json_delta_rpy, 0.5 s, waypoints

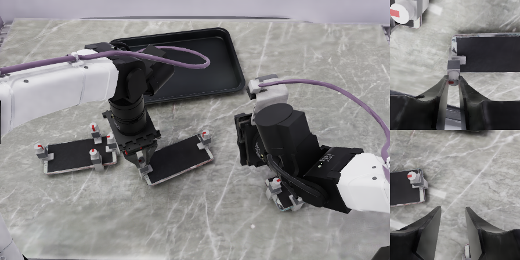R 286 -106 101, 82 27 -51, 32 -95 0, 36. L 256 112 72, 12 7 -99, 41 -91 -1, 14. Camera -116 2 711, 57 0 -82, 0 -100 0

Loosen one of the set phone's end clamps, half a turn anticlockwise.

{"right": {"rotation": {"roll": 0.0, "pitch": 0.0, "yaw": -0.1}}, "left": {"position": {"x": 6.1, "y": -0.9, "z": 2.0}, "rotation": {"roll": 0.3, "pitch": -2.0, "yaw": 8.9}, "grip": 0.47}}
